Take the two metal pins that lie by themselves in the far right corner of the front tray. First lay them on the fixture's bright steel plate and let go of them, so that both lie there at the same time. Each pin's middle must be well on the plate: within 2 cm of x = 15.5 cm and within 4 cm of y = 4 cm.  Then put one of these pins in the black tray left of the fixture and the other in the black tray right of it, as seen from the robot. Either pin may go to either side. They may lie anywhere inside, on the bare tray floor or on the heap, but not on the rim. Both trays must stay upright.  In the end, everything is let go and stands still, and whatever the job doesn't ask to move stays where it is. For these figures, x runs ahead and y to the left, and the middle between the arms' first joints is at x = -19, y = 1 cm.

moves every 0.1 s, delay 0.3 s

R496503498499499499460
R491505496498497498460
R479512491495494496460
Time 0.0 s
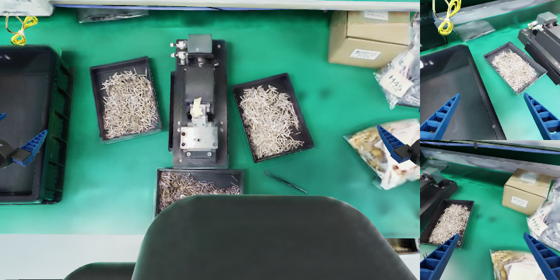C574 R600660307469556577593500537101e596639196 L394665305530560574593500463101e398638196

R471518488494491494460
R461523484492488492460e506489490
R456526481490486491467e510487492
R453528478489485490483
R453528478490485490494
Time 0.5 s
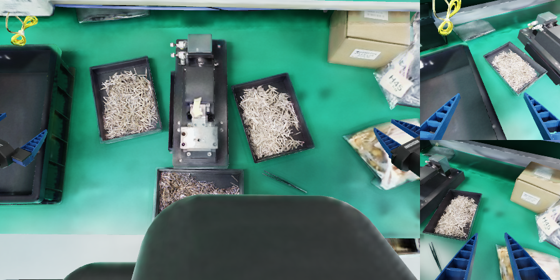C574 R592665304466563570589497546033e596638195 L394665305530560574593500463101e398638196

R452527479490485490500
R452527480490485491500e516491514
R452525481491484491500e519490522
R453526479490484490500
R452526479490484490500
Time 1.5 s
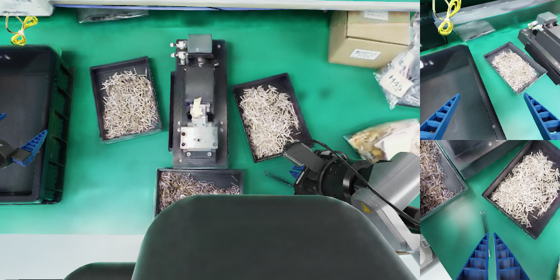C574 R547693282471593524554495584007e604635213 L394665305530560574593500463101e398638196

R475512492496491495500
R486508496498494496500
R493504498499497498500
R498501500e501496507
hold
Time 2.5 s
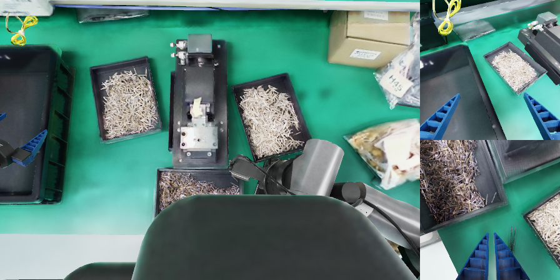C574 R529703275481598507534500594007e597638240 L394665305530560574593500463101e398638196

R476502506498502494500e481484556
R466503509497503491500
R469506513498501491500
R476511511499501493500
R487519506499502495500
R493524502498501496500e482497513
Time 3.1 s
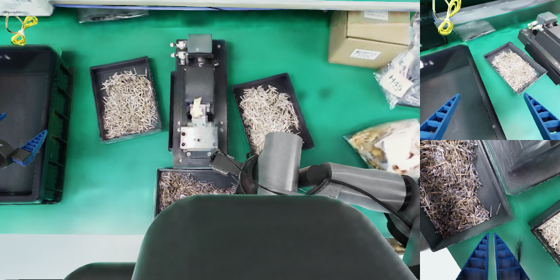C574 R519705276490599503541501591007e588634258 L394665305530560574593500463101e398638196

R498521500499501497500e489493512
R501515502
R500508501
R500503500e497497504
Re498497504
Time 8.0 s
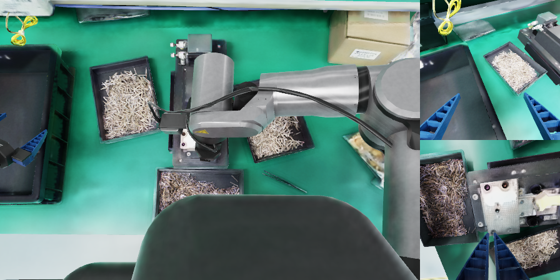C574 R500685297499600500514500599007e560595287 L394665305530560574593500463101e398638196

R517535472499513501500
R515538474499513500500
R511537478499509500500
R508534484499506500500
R505531490499503500500
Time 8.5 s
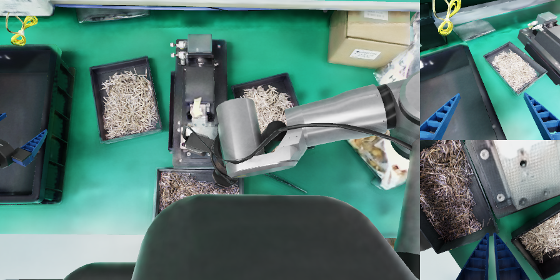C574 R511696284498600502538499592007e570598285 L394665305530560574593500463101e398638196

R503529494
R501523497e500523493
R501519497e501521492
R499510498
R499503499
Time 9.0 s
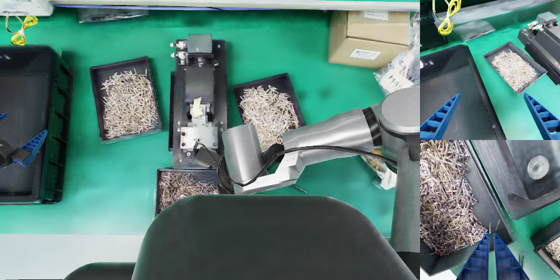C574 R514711279498600502545499589007e570608283 L394665305530560574593500463101e398638196

hold
hold
R498504500500502500500
R499508500
R499509500
R501510499
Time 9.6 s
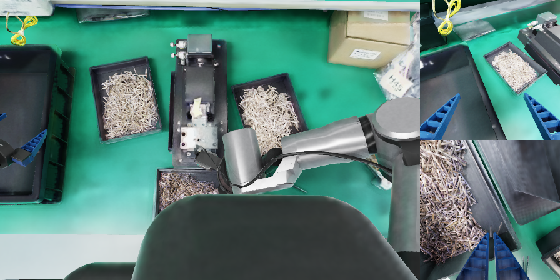C574 R514716279498600501546500589007e571613281 L394665305530560574593500463101e398638196

R501508499
R501506499e502509495
R500504500e503508496
R500502499
hold
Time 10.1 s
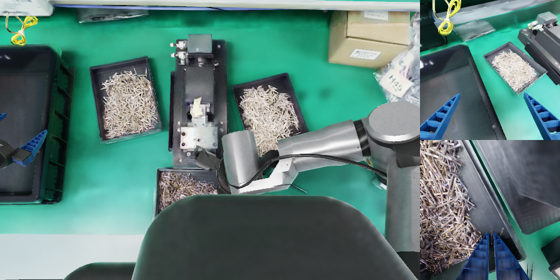C574 R514719279498600501547500588007e570616280 L394665305530560574593500463101e398638196

hold
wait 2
R501501499500501500493
R501501499500501500493
hold
hold
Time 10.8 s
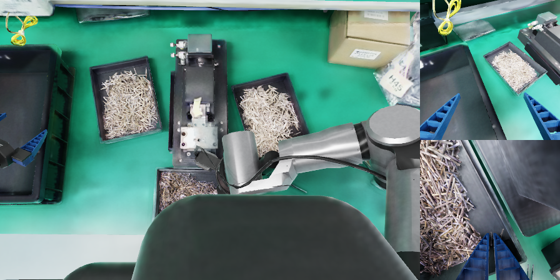C574 R513720279498600501547500588004e570618279 L394665305530560574593500463101e398638196

hold
R501494499
R501488499
R500473501
R500462501
R499467503
R500478503
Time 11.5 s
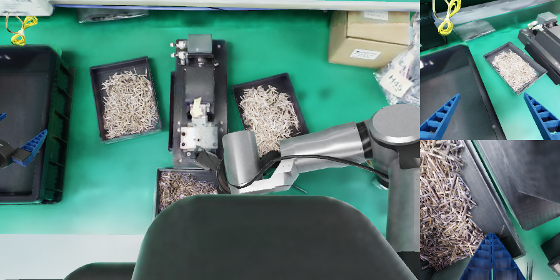C574 R514717278499600501547500588001e571616280 L394665305530560574593500463101e398638196

R501490501
R500496501
hold
hold
R500493502500499500499
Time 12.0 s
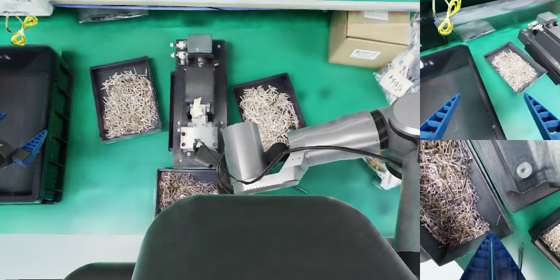C574 R514706278498600501547500588001e573609282 L394665305530560574593500463101e398638196

R499487504500498500499
R493474514500494500499
R489464522500490500499
R483459533502487500499
R481460535502486499499e480466510
R472472540501483500499e470474510
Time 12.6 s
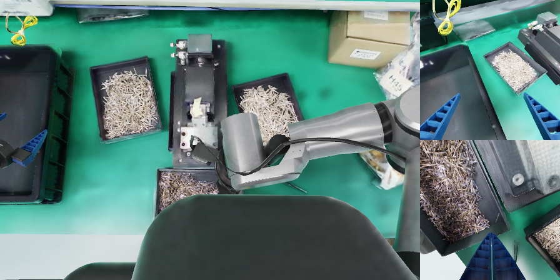C574 R512698281499600499541501591001e572605283 L394665305530560574593500463101e398638196

R466484545501479500499
R470495538501483499499
R475500529501487500499
R486507516500493500499
R494510507e488499500
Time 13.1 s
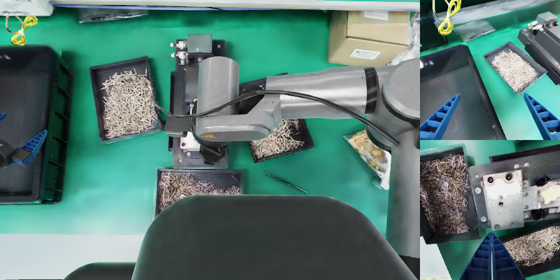C574 R500685299500600500510500599001e560594287 L394665305530560574593500463101e398638196

R499508501e494496500
R502502501
hold
hold
hold
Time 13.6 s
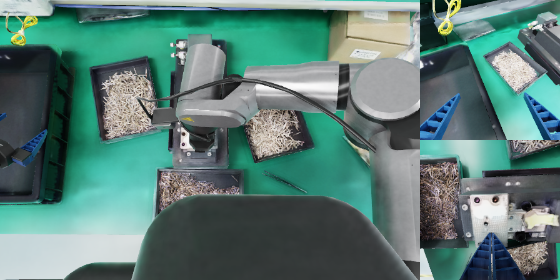C574 R494688305499600500501500600001e552595288 L394665305530560574593500463101e398638196

hold
R500504500
R500507500
R500507500
R501505500
R500503500
R501502501
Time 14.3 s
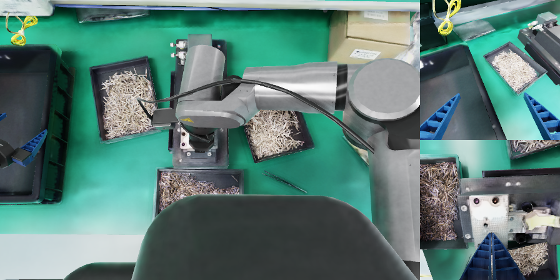C574 R494689305500600500501500600001e552595288 L394665305530560574593500463101e398638196

R500501501500499500515e497495500
R500501501500499500515e497495500
R501500502501500499512
hold
hold
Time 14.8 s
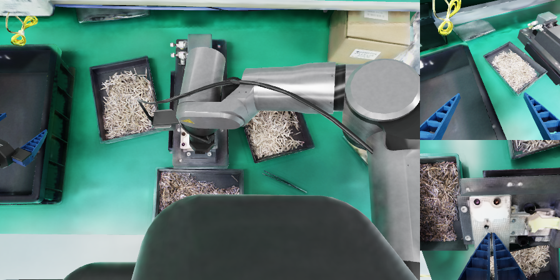C574 R494690305499600500501500600008e551595288 L394665305530560574593500463101e398638196

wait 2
R500494500
R500488499
R510486490502505500500
R518487480504509500500
R528495469506513499500
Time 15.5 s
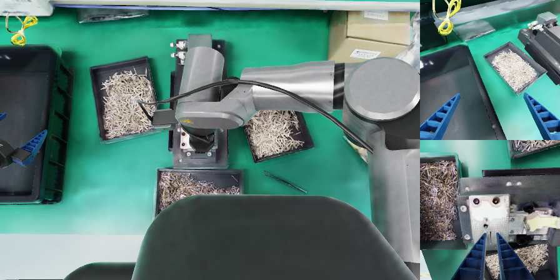C574 R494690305500600500501500600015e551594288 L394665305530560574593500463101e398638196

R533503462508516498500
R530518460508516498492
R524529463507515498492
R519538467506514498495
R515541470505514498500
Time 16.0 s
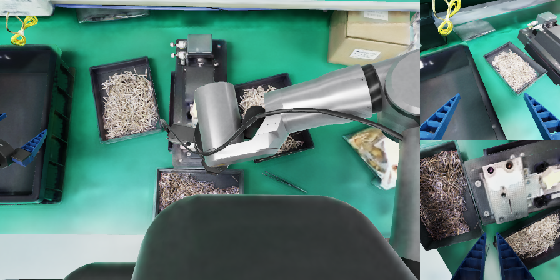C574 R504686294502600509522491597015e560588287 L394665305530560574593500463101e398638196

R511536480503511498500e500548493
R508530489502508498500e506546490
R504528496502508500500
R504528500502507500500
R505524502502505499500e505530488
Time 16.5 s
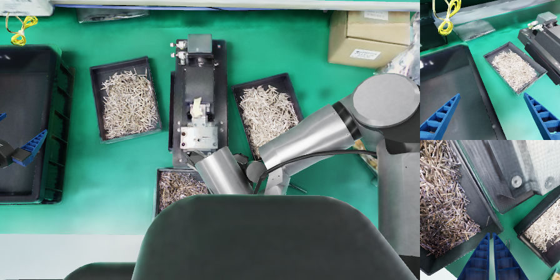C574 R513704281509597521547477585005e559604286 L394665305530560574593500463101e398638196

R504519502502504499500e507530487
R501510498500504500500
R500503498
hold
hold
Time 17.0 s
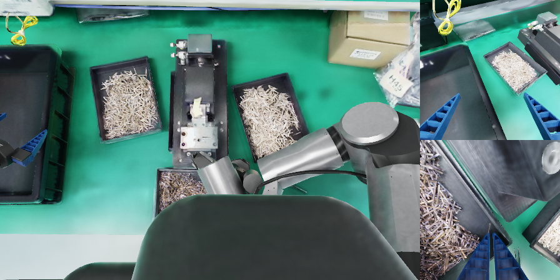C574 R515714282511596524554474580005e561618281 L394665305530560574593500463101e398638196

hold
R500504501
R500509502
R501510502
R502510501e506514492
R501508501e507514491
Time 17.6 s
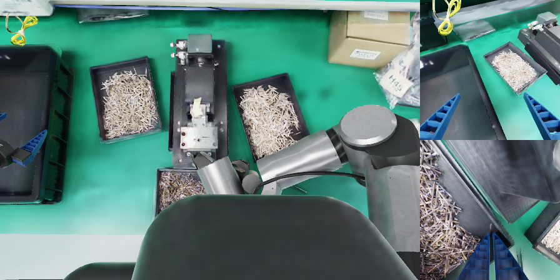C574 R515716282512596524556474579005e561620280 L394665305530560574593500463101e398638196

R501506499
R501503501
R501502501
R501502501494494502500
R501503500489487505500
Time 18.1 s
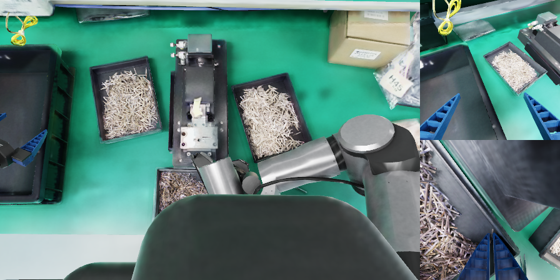C574 R515720282512596523555474579005e563624278 L394665305530560574593500463101e398638196

R500502499489490506500e518489502
R499502498490493505500
R498501498491495504500
R498501498492496504500
R500502499496498503500
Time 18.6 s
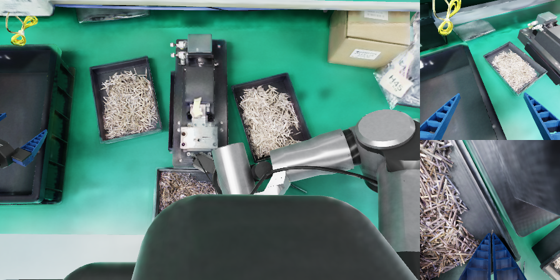C574 R514720281503599511544489589002e568620279 L394665305530560574593500463101e398638196

R501502501
R502502501500500500496
R502502501
R502502501
R502502501
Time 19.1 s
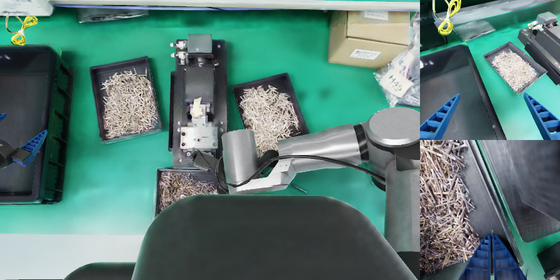C574 R513720280498600501539499592002e570618279 L394665305530560574593500463101e398638196

R502502501
R502496501
R501489500
R500473498
R498462498
R498468500
R498478501
R500489501
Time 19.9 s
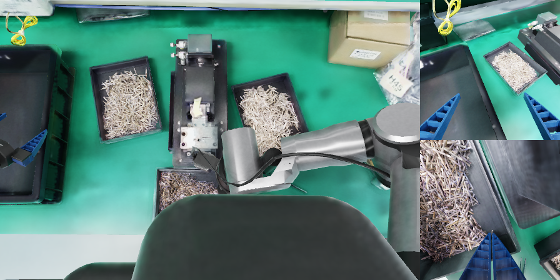C574 R514715279499600501540500592001e571616280 L394665305530560574593500463101e398638196

R500496502
hold
hold
hold
R500494501
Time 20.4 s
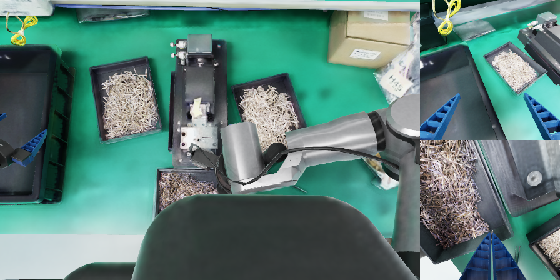C574 R513706279499600501540499592001e573610282 L394665305530560574593500463101e398638196

R499488503500499500499
R494474513500494500499
R490464521500489500499
R484459530502487500499e486464512
R481460532502487500499e482463511
R470471535501485500499
R461484536501483500499
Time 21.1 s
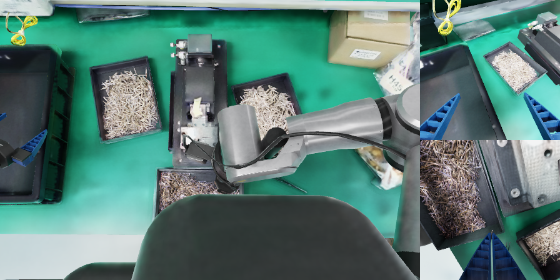C574 R511697282499600500531501595001e572605283 L394665305530560574593500463101e398638196

R457493533501483500499
R456496532500484500499
R467502523500489500499e460497500
R478507515500494500499e471497499
R492512508501497499499
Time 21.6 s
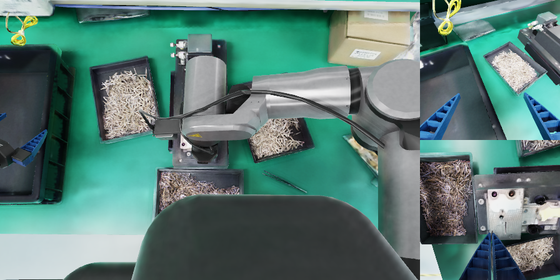C574 R496685298499600500502500600001e556596288 L394665305530560574593500463101e398638196

R497513503
R500511500
R501507500
R500504500
R500502500e496495500
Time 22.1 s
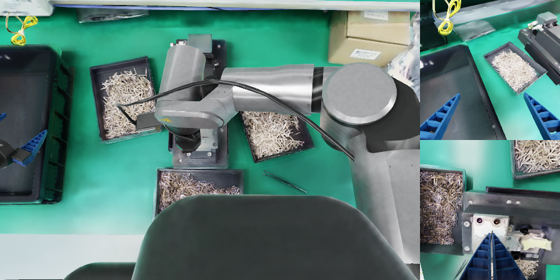C574 R486689305499600500490500600001e544596287 L394665305530560574593500463101e398638196

R500502500500500499514e496494500
R501500501500500499511
R500500500500500500507
hold
hold
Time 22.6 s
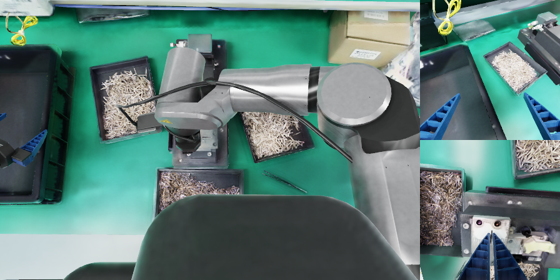C574 R486690305500600500490500600004e543596287 L394665305530560574593500463101e398638196

hold
R501494500
R502488500
R513487501500504500500
R523488500500507500500
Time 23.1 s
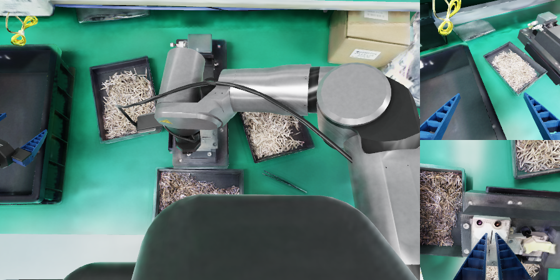C574 R486690305500600500490500600011e544595287 L394665305530560574593500463101e398638196

R525494500500507500500
R520498500500505500500
R511501500
R504501500
hold
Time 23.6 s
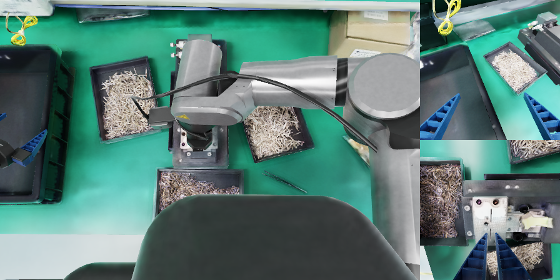C574 R494685305500600500499500600011e551592288 L394665305530560574593500463101e398638196

hold
R501505499
R502510498
R502511498
R500510498
R499508499 Le496494496
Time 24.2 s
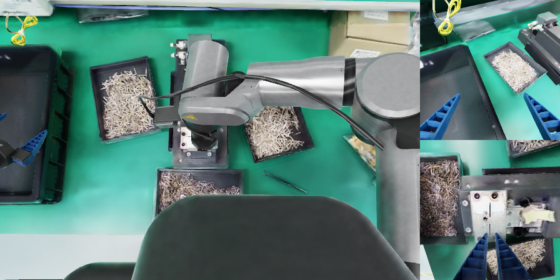C574 R496686305499600500500500600011e553592288 L394665305530560574593500463101e398638196

R500506500 Le495493496
R500503500
R500502500
R499501500500500500488
R499501500500500500488
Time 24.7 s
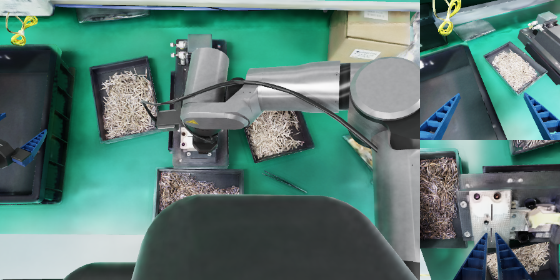C574 R496690304500600500500500600011e553594288 L393665305529560574593500463101e397636196

hold
hold
hold
hold
R500495499 L505501500499502502460
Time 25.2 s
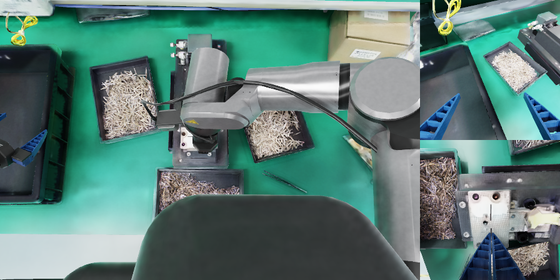C574 R496690305500600500500500600001e553594288 L394665305530560574593500463101e397636196

R500489499 L510502500498504503460
R512484504501508501499 L524505500496510507460
R523483509502515503499 L535507500494514510460
R539491514503523505499 L546507500492518513460e478482518
R548498517503528506499 L552509500491521515473e473476528
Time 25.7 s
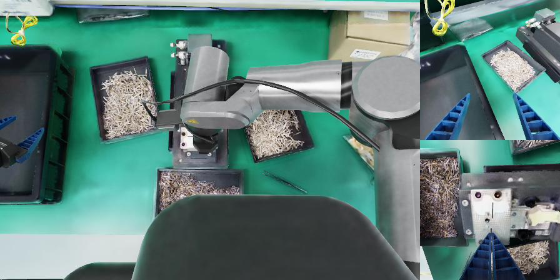C574 R497688304500600500503500600001e555593288 L397666305531563572591502459062e395635197

R554510517502528505499 L555510500490523516489
R551517516502525505499 L555509500490523516500
R548526516501522504499 L555508501491523516500
R546532517501521503499 L555508501491523516500e490472572
R543535516501519503499e523525485 L555507502491523516500e502475580
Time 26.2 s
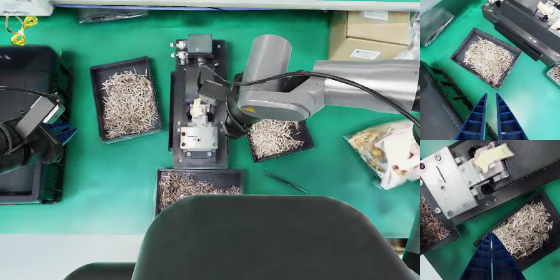C574 R517687313492599507545498590001e575590284 L421671304534581548571512431013e386626211

R540535514501517503499e520526486 L552507502492523517500
R526531509500512503499 L554507503492523516500
R516527506500507501499 L556506503492523515500e543473582
R506526503500504500499 L553506503491522516500e551461578
R503527501 L551507504492522516500
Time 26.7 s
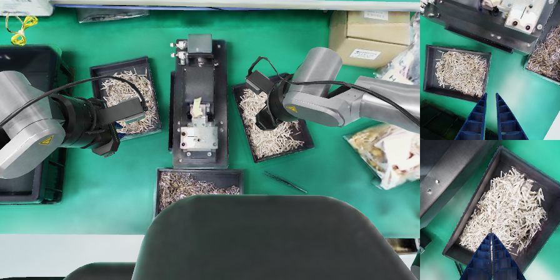C574 R538703321488599512571500570001e588599277 L448676304522595520535511407013e388618247

R501523499 L546507504495517512500
R501518500 L539508503497511508500e552486531
R500510500 L533509502498505505500
R500504500e501506497 L533510502500502502500
Re503504497 L525508500
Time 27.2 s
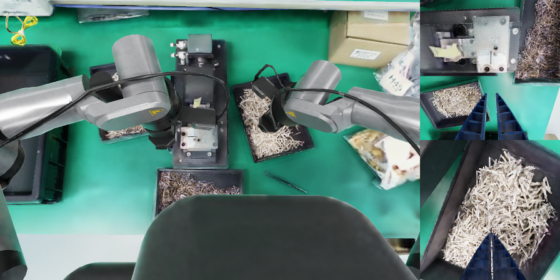C574 R541715322489599513575500566001e586607277 L473681304503600501501501400013e413608279

L517506500e517489507
L508502502e509486505
L501499503
hold
hold
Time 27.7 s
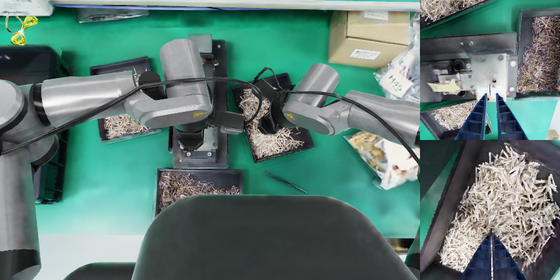C574 R541717322489599513575500566001e586609276 L486685304501600500498500400013e427606284

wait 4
R500500500500500500519 L498506500
R500500500500500501519 L495511500500498500500
R500494500500500501514 L495513499
R501488500 L497511500e502489503
R501474499 L499508500e504484504
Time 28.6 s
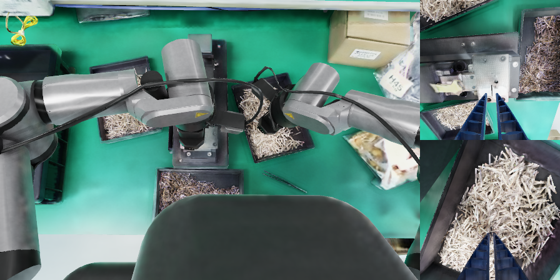C574 R541717322489599513575500567011e586609276 L486686305501600500498500400013e427604285

R501463498 L498504502
R506456495501500500540 L499502501
R511454490501500500540 L500502500
R514458487501500500540 L500502500500500500486e504488503
R514461486501499500540e524481481 L500502500500500500486e505485503
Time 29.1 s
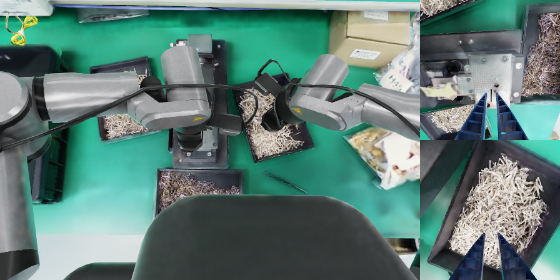C574 R541708321488599512575501566019e589604275 L485690305500600500499500400013e428602285

R511472489500499500537e518489485 L497502501
R500500500500500500522 L500500500
R500500500500500500508 L500500500
R501497497
R502495499
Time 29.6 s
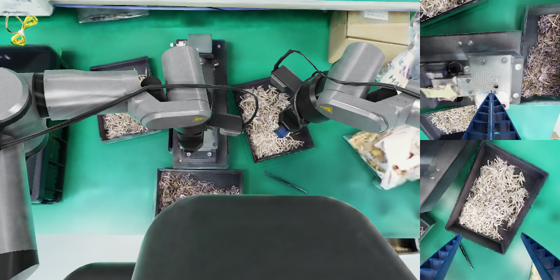C574 R547689316489598514574499567095e600592269 L485690304501600500499500400001e428599286

hold
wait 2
L499493500
L499487500
L487484508501492497499
L473486516502483496499e471482493
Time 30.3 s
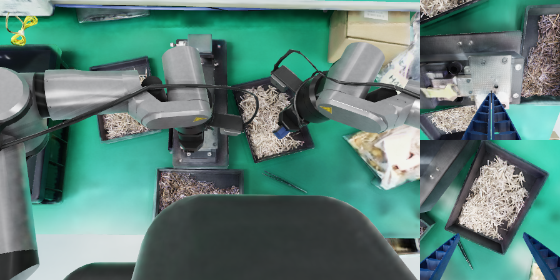C574 R548688316489598514574499567099e600593269 L485690304500600500499500400001e428599286

L457494524502474495499e460486487
L450500527502471494499
L447511527502472495499
L451517528502475495499
L454526528501479496499
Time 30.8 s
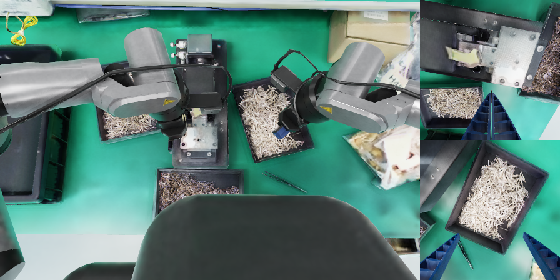C574 R547688316489598513574499567099e600593269 L472685312506600504526502404001e417594282

L454531528501481496499
L458533526501482496499
L457532526501482497499e495527492
L471530518501488498499e501526495
L483529510500492498499
